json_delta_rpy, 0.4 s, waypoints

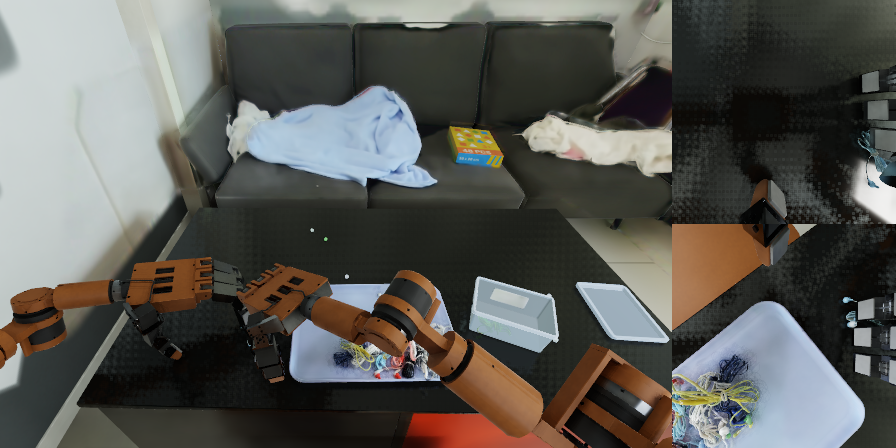R 438 114 63, -40 -23 -89, -92 12 38, 104, tips -131 -34 145, -212 -153 117, -188 -184 115, -162 -211 104. L 515 327 16, -18 21 -96, 87 -42 -25, 114, tips -131 42 141, -208 167 92, -184 200 97, -153 224 94. Base. Camera 86 0 668, 79 -1 -61, -1 -100 0

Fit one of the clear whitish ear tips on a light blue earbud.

{"right": {"position": {"x": -6.0, "y": -7.4, "z": -1.5}, "rotation": {"roll": -0.2, "pitch": -0.1, "yaw": 0.2}, "grip": 1.00, "thumb": {"thumb_x": 0.4, "thumb_y": 1.8, "thumb_z": 1.0}, "index": {"index_x": -8.3, "index_y": -5.1, "index_z": -5.6}, "middle": {"middle_x": -8.4, "middle_y": -5.6, "middle_z": -5.6}, "ring": {"ring_x": -10.9, "ring_y": -7.8, "ring_z": -8.2}}, "left": {"position": {"x": 0.1, "y": 0.1, "z": -0.1}, "grip": 0.94, "thumb": {"thumb_x": 0.1, "thumb_y": 0.4, "thumb_z": -0.2}, "index": {"index_x": 0.0, "index_y": 0.2, "index_z": 0.7}, "middle": {"middle_x": -0.1, "middle_y": 0.2, "middle_z": 0.4}, "ring": {"ring_x": -0.1, "ring_y": 0.1, "ring_z": 0.4}}}
